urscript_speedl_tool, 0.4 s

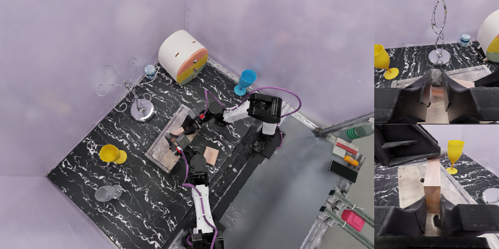R -23 891 217, -83 -9 -54, -55 0 84, 21. L -69 817 183, -71 -1 71, 71 0 71, 22. Camera 1056, 1 96 28, 100 -1 0

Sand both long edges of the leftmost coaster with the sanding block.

speedl(in_tool([0.000, 0.000, 0.000, 0.00, 0.00, 0.00]), a=5) # right
rq_move(255) # right
speedl(in_tool([-0.024, 0.000, -0.005, -0.02, -0.08, 0.08]), a=5) # left
rq_move(255) # left
